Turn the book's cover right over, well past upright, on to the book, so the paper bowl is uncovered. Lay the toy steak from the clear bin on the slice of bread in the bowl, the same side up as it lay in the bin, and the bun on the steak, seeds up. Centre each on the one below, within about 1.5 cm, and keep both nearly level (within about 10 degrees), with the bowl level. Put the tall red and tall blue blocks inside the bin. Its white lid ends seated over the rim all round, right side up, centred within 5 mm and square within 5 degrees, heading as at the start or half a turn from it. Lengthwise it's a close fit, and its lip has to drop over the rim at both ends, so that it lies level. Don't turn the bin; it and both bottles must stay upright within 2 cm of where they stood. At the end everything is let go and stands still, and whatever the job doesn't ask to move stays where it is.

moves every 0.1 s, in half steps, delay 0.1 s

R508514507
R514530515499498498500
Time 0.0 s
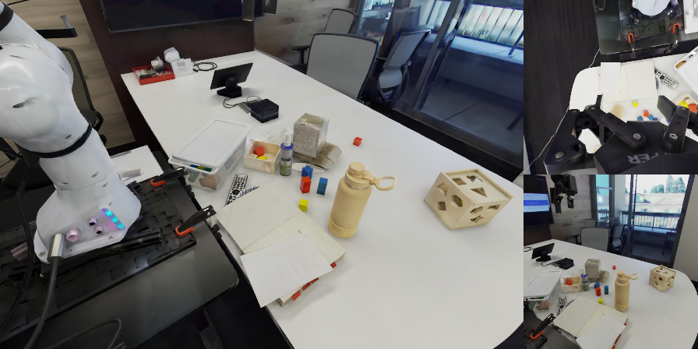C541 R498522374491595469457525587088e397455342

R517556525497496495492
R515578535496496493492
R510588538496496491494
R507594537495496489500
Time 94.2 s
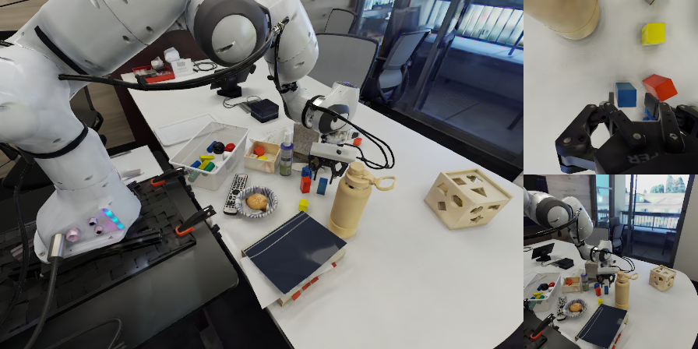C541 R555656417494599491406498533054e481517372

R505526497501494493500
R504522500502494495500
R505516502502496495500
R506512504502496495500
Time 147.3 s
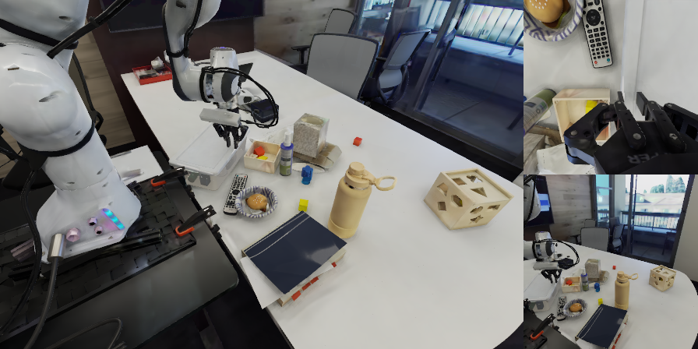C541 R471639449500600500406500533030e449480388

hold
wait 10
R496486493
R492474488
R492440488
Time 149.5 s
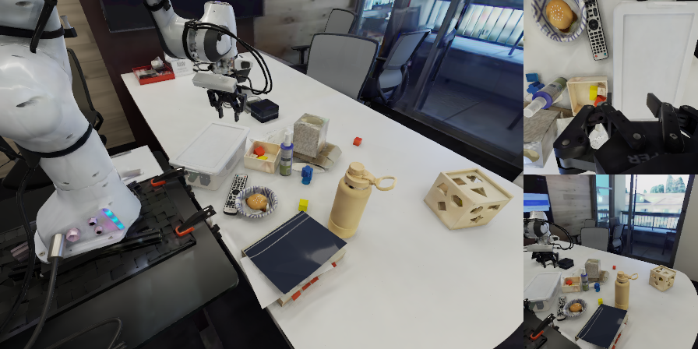C541 R470611451499600502407498536060e435465374

R506472486496494500500
R504486485496494502500
R502492486
R504490489
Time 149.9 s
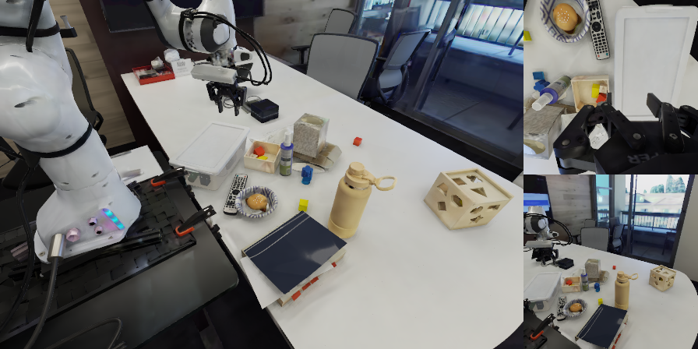C541 R470605450500600501407500536060e431462371

R504490489
R503490492
R504490494
R501492497
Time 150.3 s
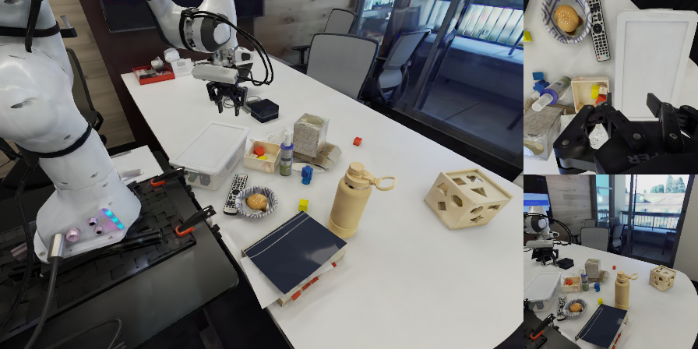C541 R470605449499600500406499534060e431462370

R500496500
hold
hold
hold
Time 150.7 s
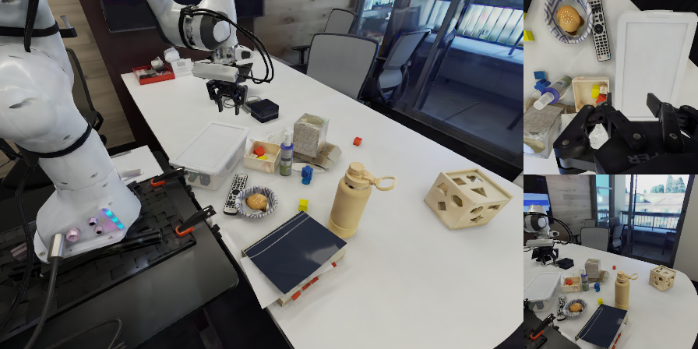C541 R471604449499600500406499533060e430462370

hold
hold
hold
hold
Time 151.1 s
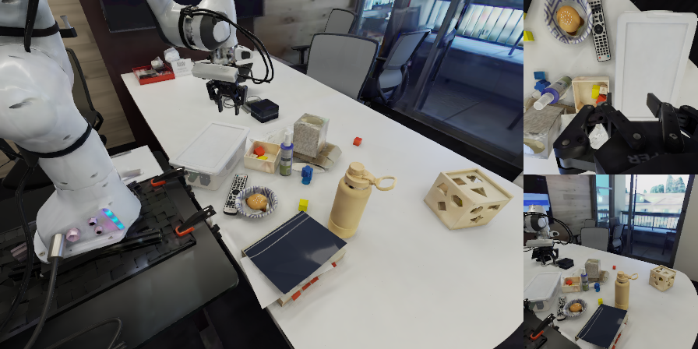C541 R471604449499600500406499533060e430462370

hold
hold
hold
hold
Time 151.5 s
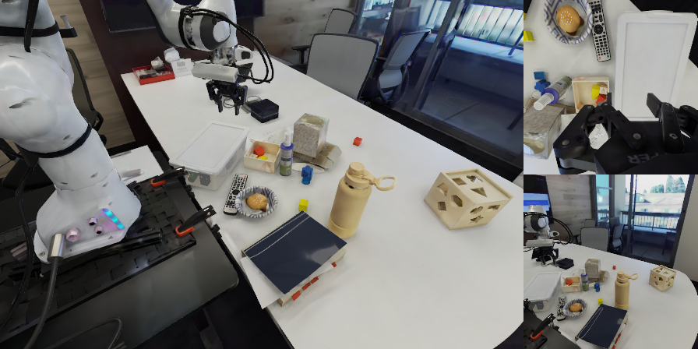C541 R471604449499600500406499533060e430462370

hold
hold
hold
